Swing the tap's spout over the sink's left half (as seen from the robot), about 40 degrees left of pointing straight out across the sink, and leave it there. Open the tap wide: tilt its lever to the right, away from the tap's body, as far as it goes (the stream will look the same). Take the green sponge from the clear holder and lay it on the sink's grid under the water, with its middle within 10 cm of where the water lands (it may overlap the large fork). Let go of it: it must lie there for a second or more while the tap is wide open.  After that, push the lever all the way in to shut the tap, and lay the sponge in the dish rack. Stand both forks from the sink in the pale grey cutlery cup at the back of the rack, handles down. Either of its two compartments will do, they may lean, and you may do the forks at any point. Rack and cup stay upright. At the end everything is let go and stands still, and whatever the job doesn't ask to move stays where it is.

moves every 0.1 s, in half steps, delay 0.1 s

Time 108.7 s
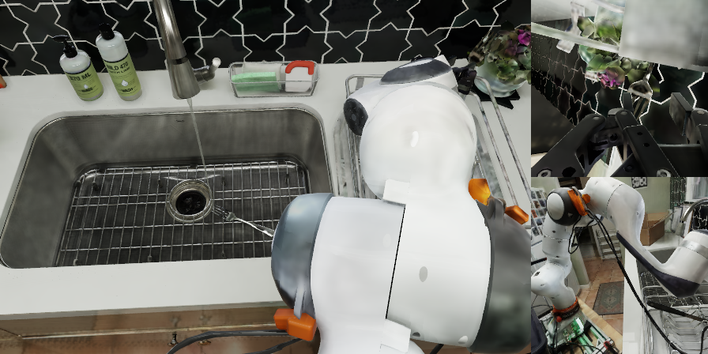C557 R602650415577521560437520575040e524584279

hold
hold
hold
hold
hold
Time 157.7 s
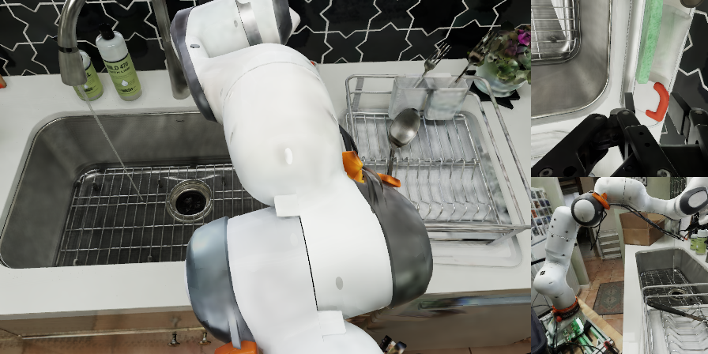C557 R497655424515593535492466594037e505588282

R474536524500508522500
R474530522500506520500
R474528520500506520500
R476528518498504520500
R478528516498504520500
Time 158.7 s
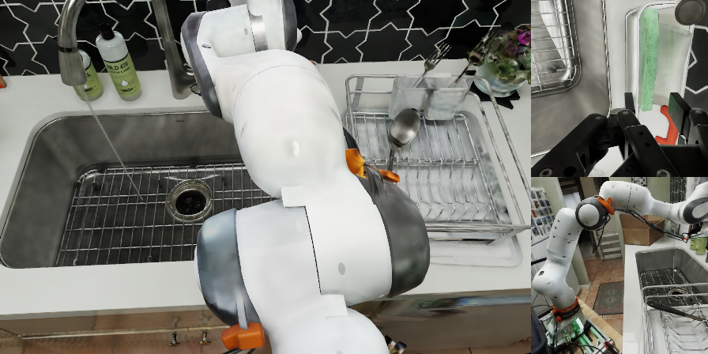C557 R495662427505594534501466594037e506591285

R485510511499502510500
R485510511499500510500
R489510511499500508500
R493506507
R497504506
hold
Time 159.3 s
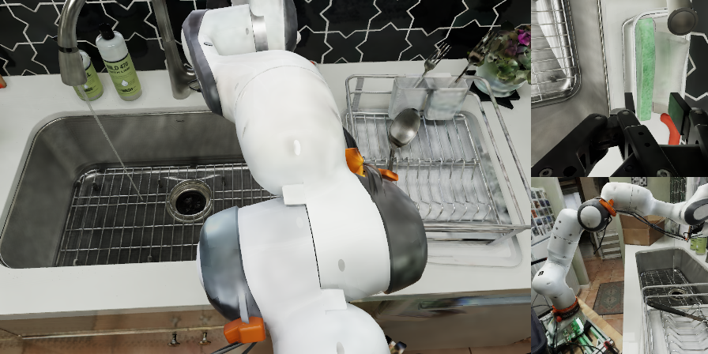C557 R493663428501594534504466594037e506593287

hold
R498498498
R500498496
R500498496
R500500496
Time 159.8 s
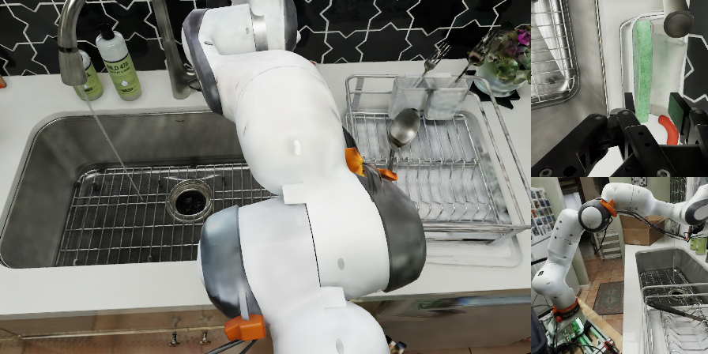C557 R492663429501594534503466594037e506593287

R500500496
R500500496
R500500496
R500500496
R500514500
R499528506
R499528506
R499534512
R499532516
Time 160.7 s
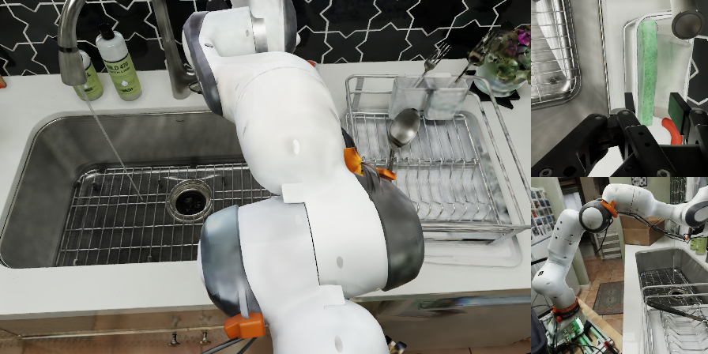C557 R492666428501594533503467594037e506594288

R498528518
R498522520
R498520520
R498518520
R500518520
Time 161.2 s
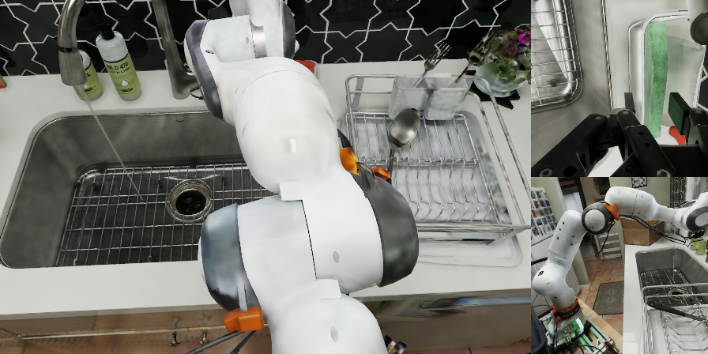C557 R492671429501595533503467595037e506596289

R500516520
R500512518
R500510518
R499506516
R499502514
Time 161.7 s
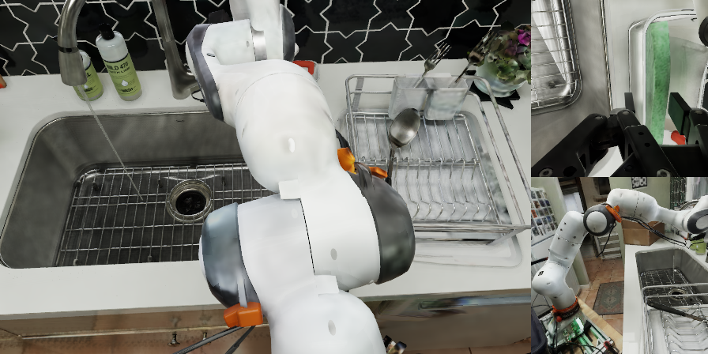C557 R492673430501595533503467594037e506598290

R499502514502500500470
R499500512502500500470
R499502512502500500472
R499502508502500500482
R500502504502500500492
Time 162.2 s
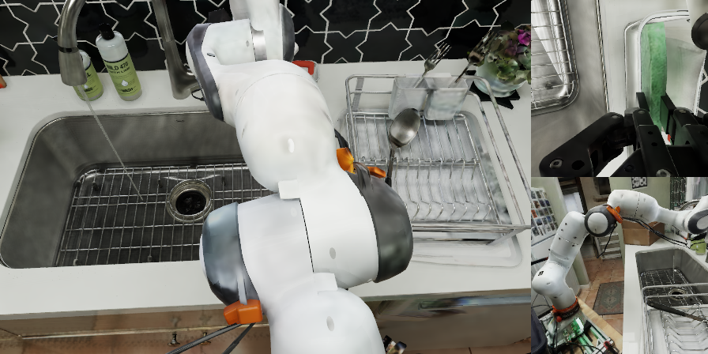C557 R492673432501594533503467594012e506599291

hold
hold
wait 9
R507484491
R511468485
R524446478
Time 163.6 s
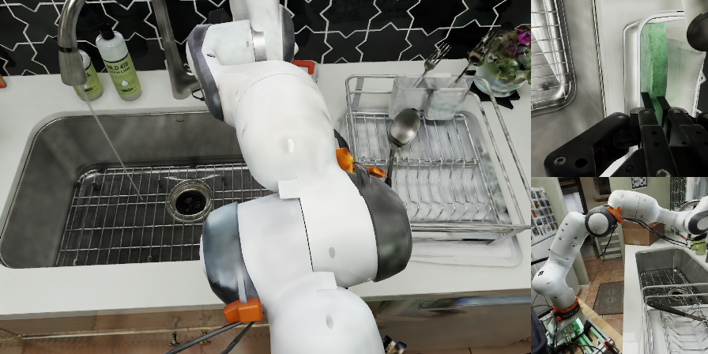C557 R492673432501594534503466594008e506599291

R533426471
R546412460
R551406448
R550398434492500499500
R543394426492500499500
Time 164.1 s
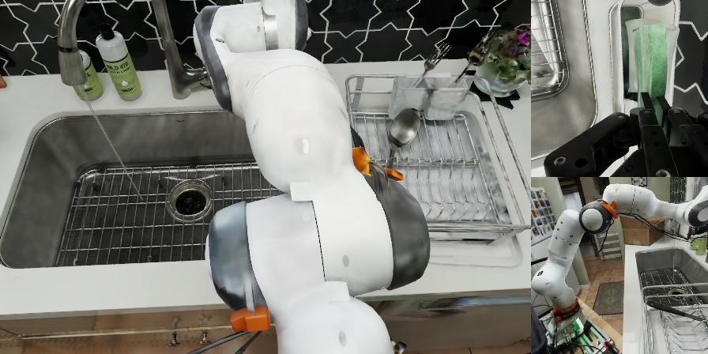C557 R498661432501593537503463593008e508594288

R528422434492500499500
R515454445492500499500
R508484459492500499500
R505500468492500499500
R505504472492500499500
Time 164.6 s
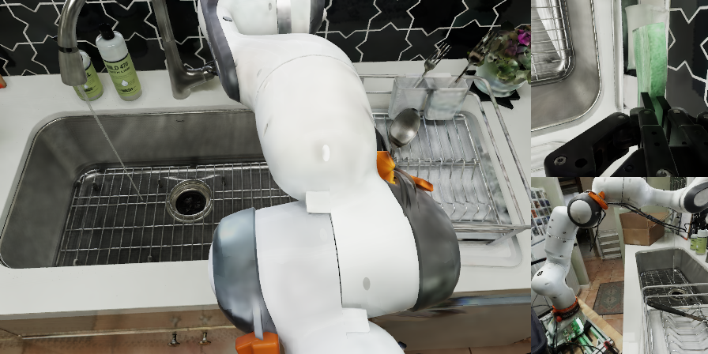C557 R502649426501593536503464593008e510587282

R504500476494500499500
R502494478
R501490484
R501490488
R501494494
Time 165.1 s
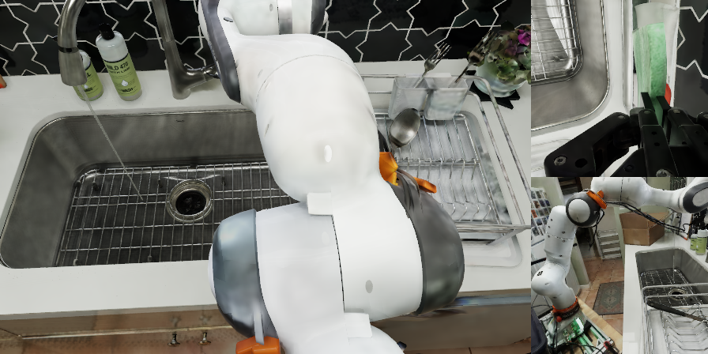C557 R503650423501594534503466594008e510586281

hold
R498504502
R498506504
R500504504
R499500506
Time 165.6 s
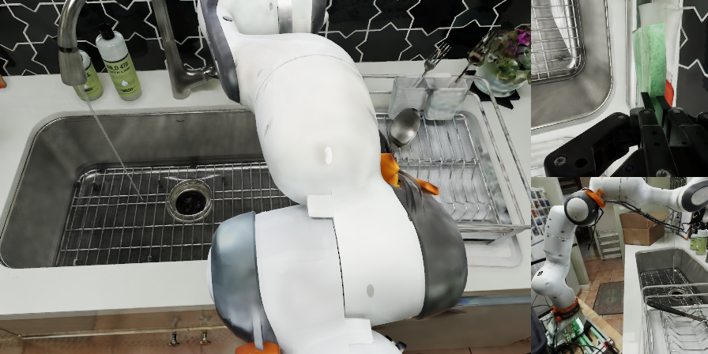C557 R503649422501594533503467594008e510585280

R501500506
R499500506
R499500506
R499500506
R486502481502484504500
R472504455503470508500
R462506428505456512500
R460504408505450514500
R459502394505448514500
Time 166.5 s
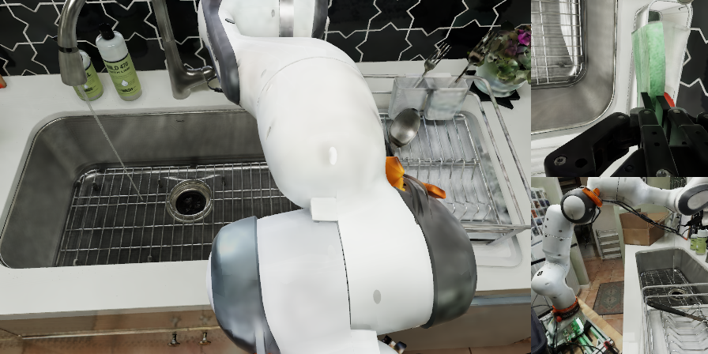C557 R499651419493594534491466593008e511583277

R462500390505448514500
R456506390507448515500
R451512393507448515500
R465512421507462509500
R460520430507466509500
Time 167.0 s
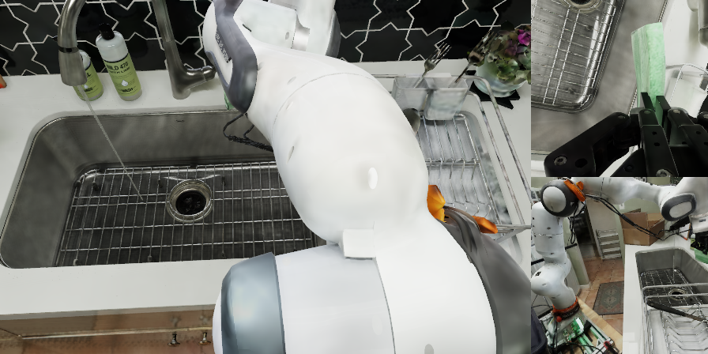C557 R490653403472591530465462585008e514575265

R451528437509466509500
R451528443509468511500
R446538451511472511500
R443542459513476509500
R437548462513478509500
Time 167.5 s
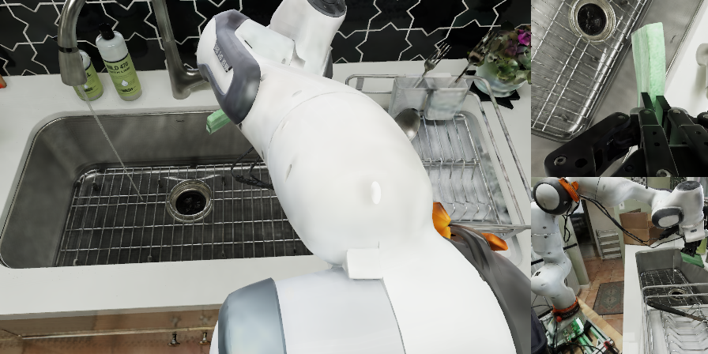C557 R480659393459588526452455575008e514572260

R454536472509484507500
R454538478509486507500
R449542483511488507500
R439550486513488509500
R453544492511490507500
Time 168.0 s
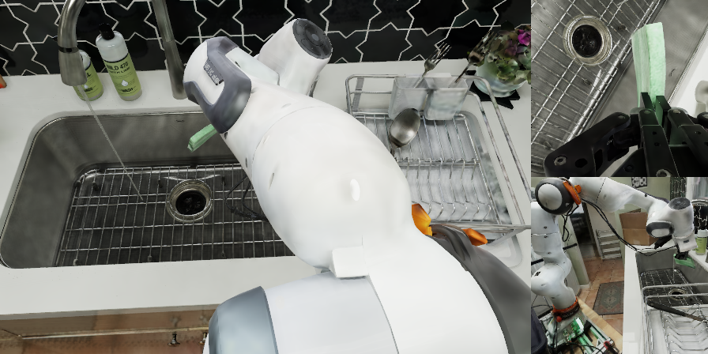C557 R469667388451583526447448567008e513572260

R448550495509490507500
R444552497511488507500
R434558498513486509500
R448546501509490507500
R446550501509490507500
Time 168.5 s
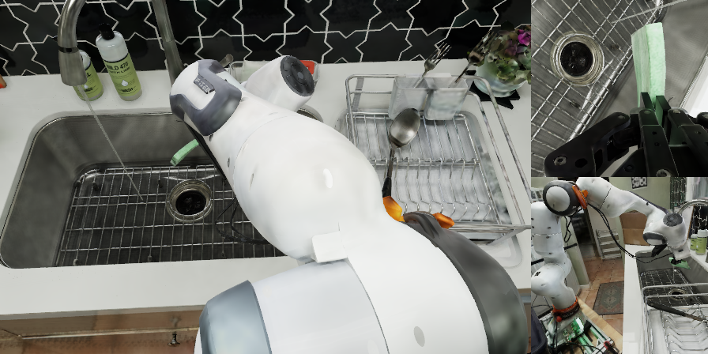C557 R458677385444579527446441560008e511574263

R442552501511490509500
R432556500513488511500
R448546501509490507500
R447550503509490507500
R443550505511488509500
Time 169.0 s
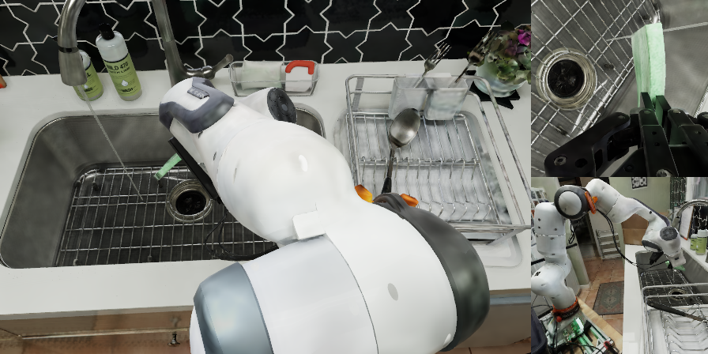C557 R448687382439574527445435553008e509577269

R431554508513486511500
R445540513511490509500
R444546523511490511500
R441548529511490513500
R433556532513488515500
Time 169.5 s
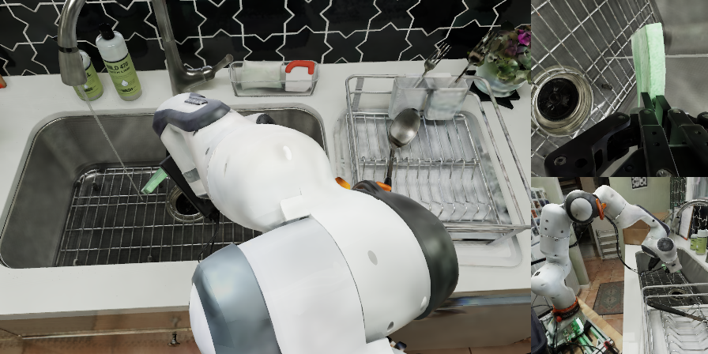C557 R438697379433570525444430545008e508582275

R447546533511492511500
R446552539511492513500
R446556545513490513500
R439562549513490515500
R452548546511492513500
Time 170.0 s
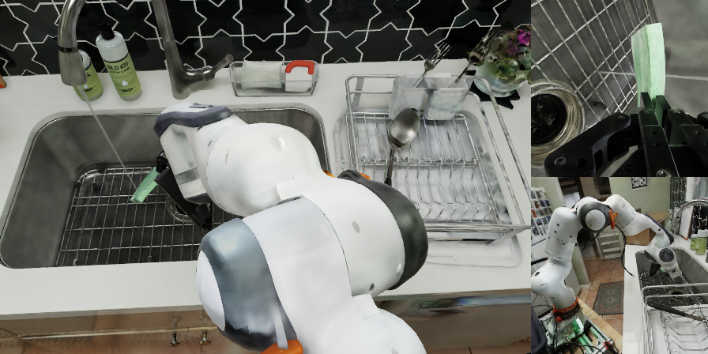C557 R429707379427565523445425537008e507590284

R449552550511492515500
R447554555511492515500
R443560557512490517500
R451546552511492517500
R453548548509494515500
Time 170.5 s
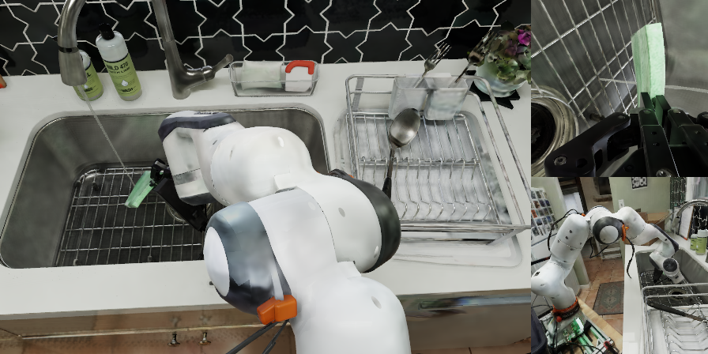C557 R421719383423560521446421529008e506602293

R458544544507496515500
R460538541507496513500
R463532537505496511500
R469520533505498511500
R471516530503498508500
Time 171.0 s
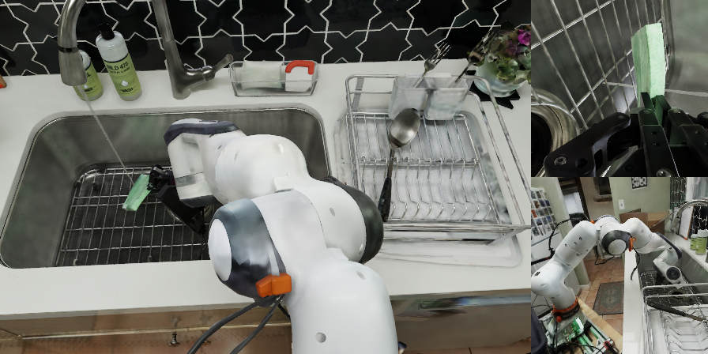C557 R417729386420556520449418525008e505613299

R478514526503498506500
R480512524503500506500
R482514522503500506500
R482514520
R482514520
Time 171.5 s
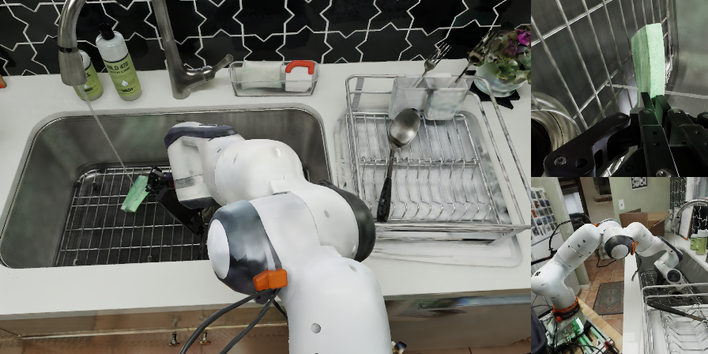C557 R415732388419555520449417524008e504617301

R482510520
R484506521
R484500519
R486498519502500504536
R486496519502500504536
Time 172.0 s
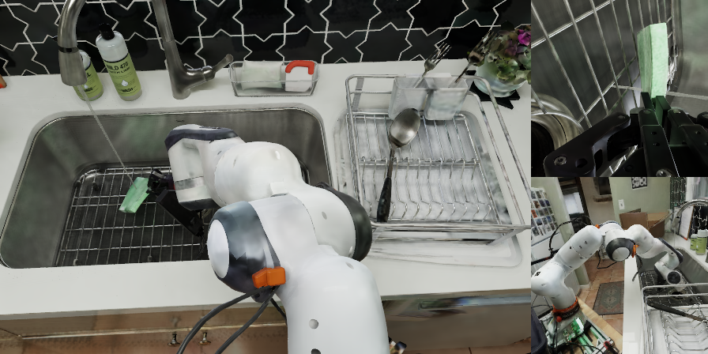C557 R414735388419555520450417524010e504620302

R488496519502500504534
R491498515500500504524
R493500509500500504515
R498500504500500502506
hold
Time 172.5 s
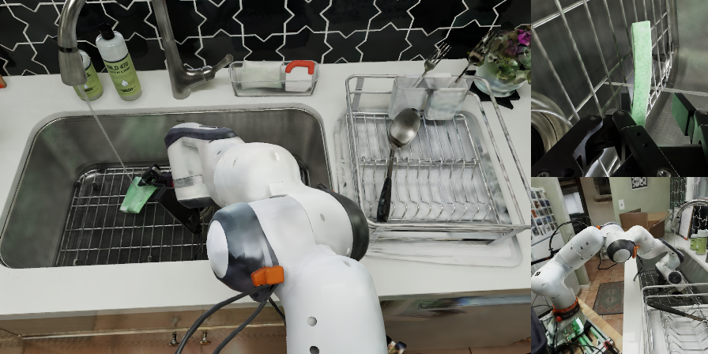C557 R413734390418553521451416523044e503621302

hold
R502496498
R502498498
R502498496
R504498496
R504498498
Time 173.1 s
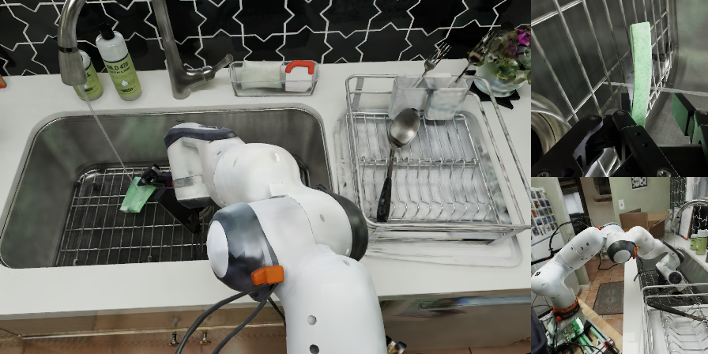C557 R412734391418553521451416523044e503622302

R504498498
R504498498
R502498496
R502500496
R501500494
R501500494
R501500494
R502500496
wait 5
R525488492
R547480486
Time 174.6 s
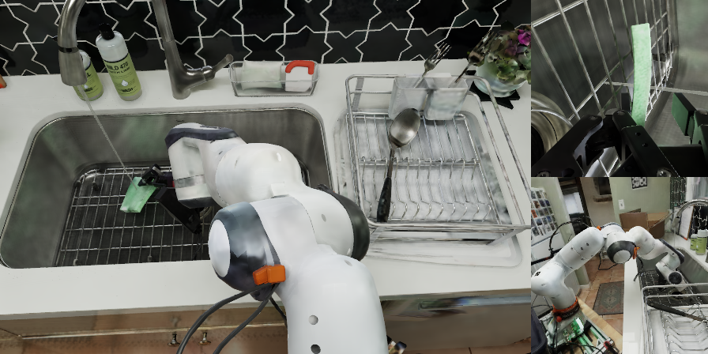C557 R413734390418553521452416523044e504621302

R570452482505498494500
R584424480511494489500
R584392478522490484500
R581372473526488478500
R579364469530486475500
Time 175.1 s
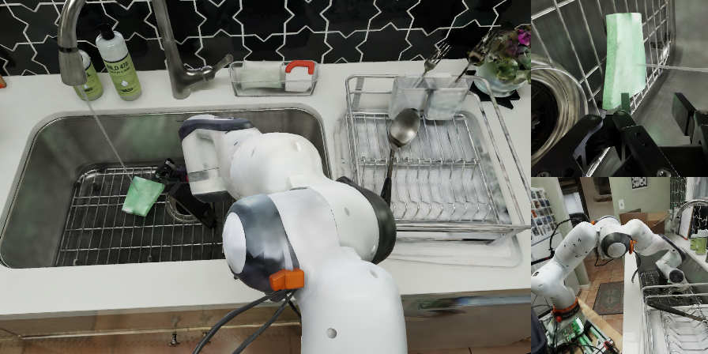C557 R425725390420556523448417520044e510611298

R579364467531486471500
R585370476533486469500
R590376484533486467500
R599382499533488467500
R601386511535488469500
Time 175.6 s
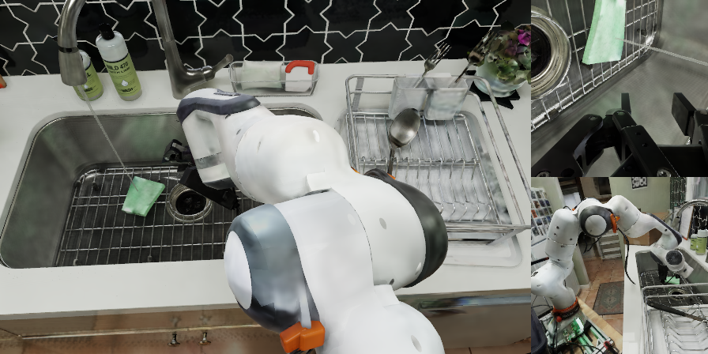C557 R439701389427563527435424501044e513590285

R604392526535488469506
R603398535535488471506
R602404547533488471510
R599410557533486473505
R599414563533486473507
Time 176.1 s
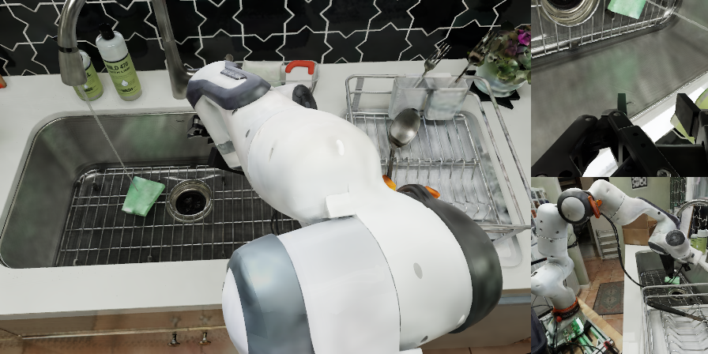C557 R459682395438570537422439484052e515579273

R594412569532484475500
R591410577532484475507
R589408582532482477500
R574404591534482475506
R561404600537480473500
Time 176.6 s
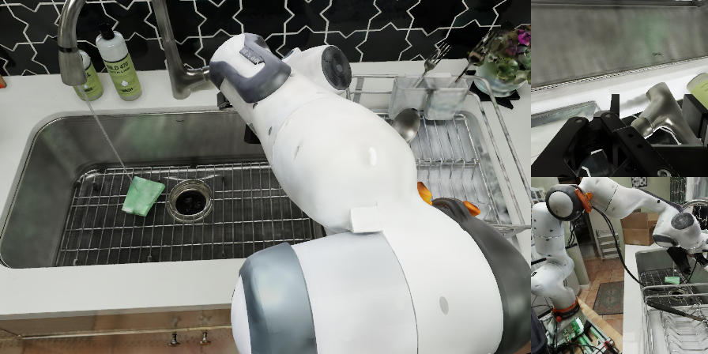C557 R479668406449573546414458470060e517577269

R520422590532482479500
R489442579526484484500
R470466568519488490500
R464482563517490491500
R468488561515492491500
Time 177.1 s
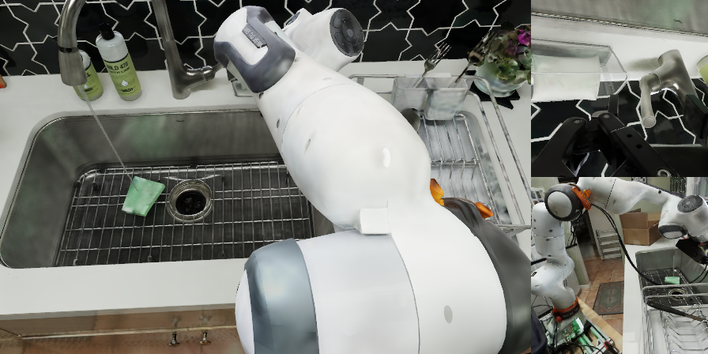C557 R484656415453572552413473460063e518577270

R473490558513494493500
R477488556513496493500
R479486554512496495500
R479486552512498495500
R479486550510498497500
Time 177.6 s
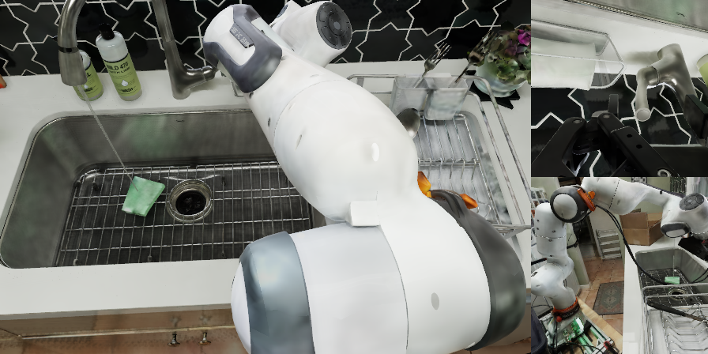C557 R480655419454571553413478456063e517579272

R484490547510498497500
R486492543508500499500
R488494539508500499500
R491494537508500499500
R489494535506500499500
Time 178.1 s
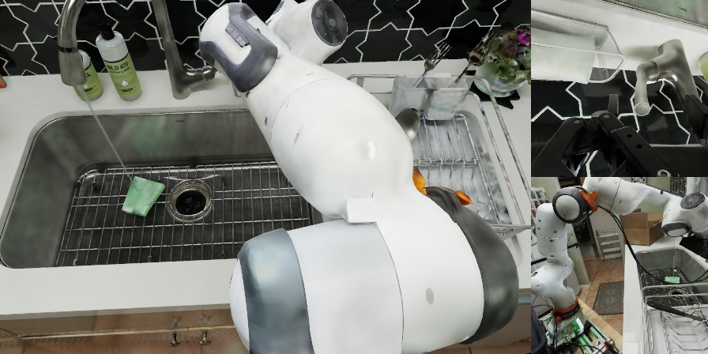C557 R479654420455571554413479455063e516580274

R489494535506500499500
R489494531506500501500
R492494525
R497496516
R501496506
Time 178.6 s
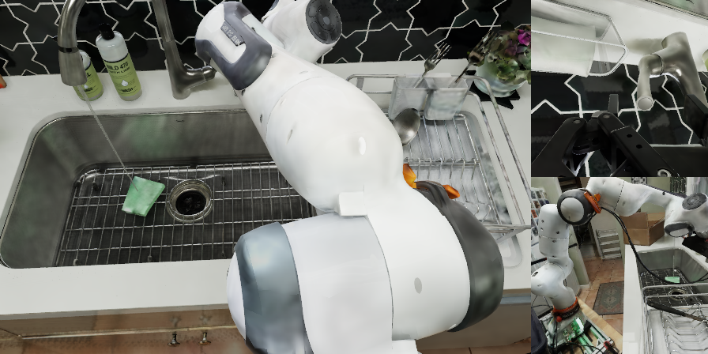C557 R478654424455570556413481454063e515581276

R502496500
R502496496
R501496494
R501498494
R501498494
R501498494
R501498494
R501498494
R501498494
R485512509
R470526525
R455534534
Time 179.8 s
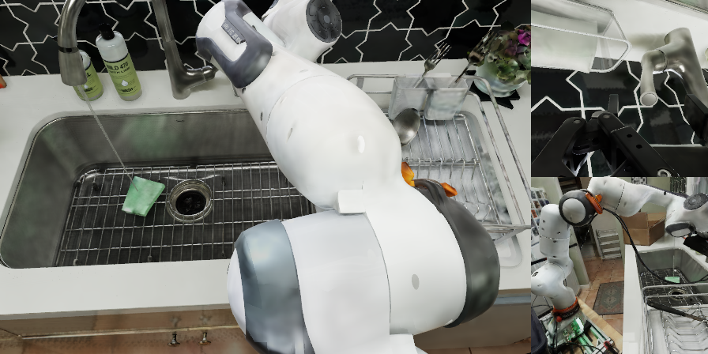C557 R477654425455569556413480454063e515583277

R444540543
R447530535
R454518522
R459504508
R464494499
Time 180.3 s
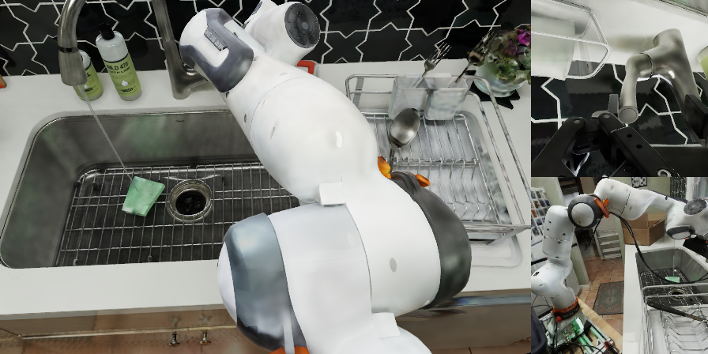C557 R468658428453569555414480453063e512586281

R474494498
R475492492
R475492488
R475492486
R477494484
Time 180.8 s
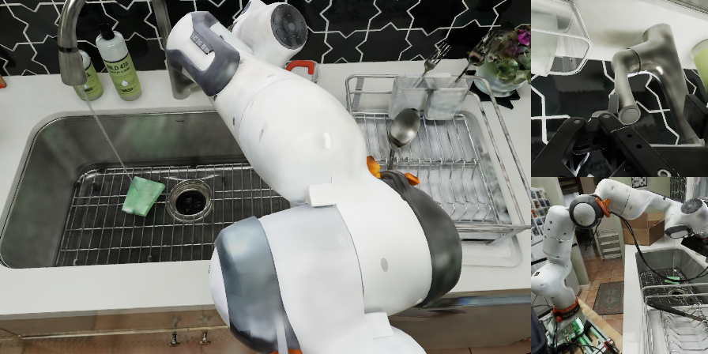C557 R463657427453568556414480453063e511586280

R480496482
R482500480498504496500
R484502480498504496500
R486502481496504496500
R488502481496504496500
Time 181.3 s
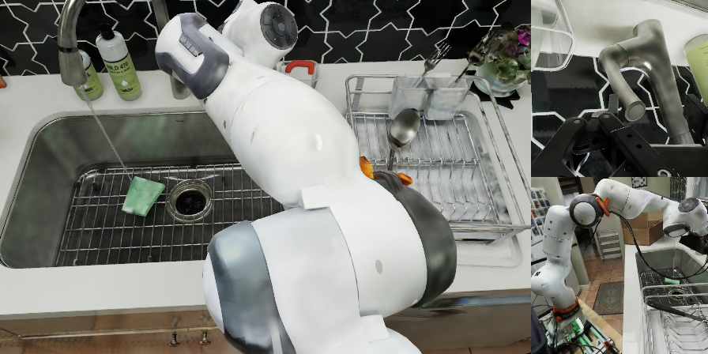C557 R459655426453568556414480453063e509585280

R492504481496504496500
R494504481
R494504481
R494504481
R494504481
R494504481
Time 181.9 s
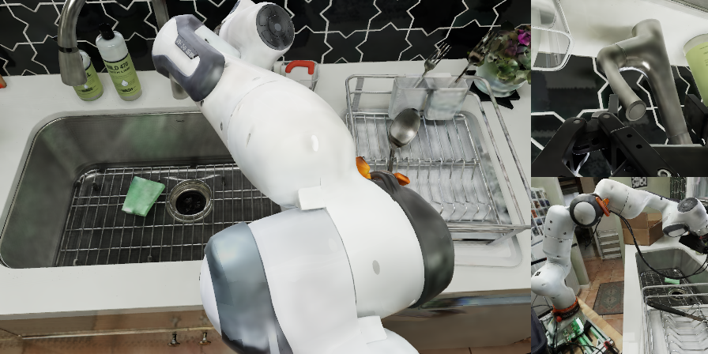C557 R459655426454568557414480454063e509585279

R491502483
R491500485
R491498489
R491496493
R488494495
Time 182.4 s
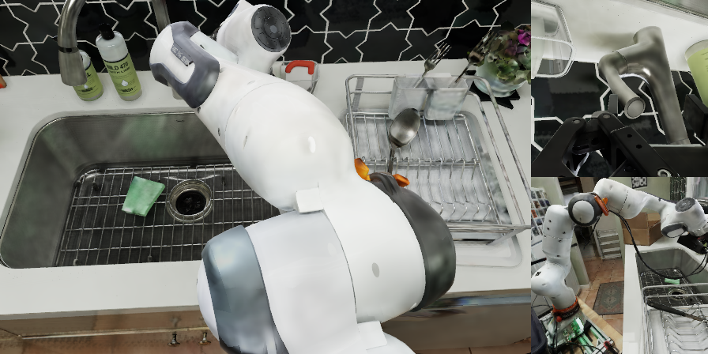C557 R460657424456570557412481455063e509584278

R488494497
R488494497
R488494497
R488494497
R488494497
R488494497
R488494497
R506494503
R521496508
R544466482
R564438458
R556458433492502499500
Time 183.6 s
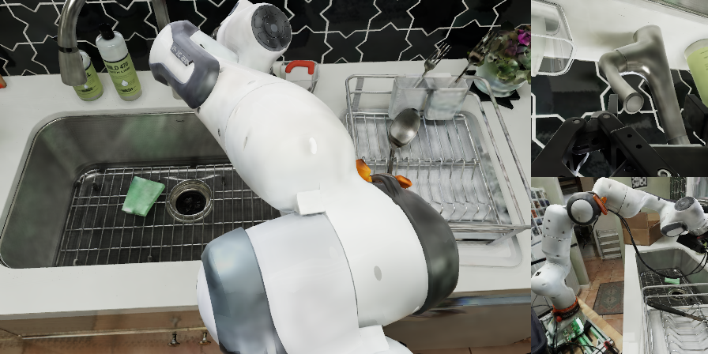C557 R461654423456570557412482456063e509583276

R540488415486506497500
R520518417484508497500
R501552428482512494507
R491572443483514492507
R486580455485516493506
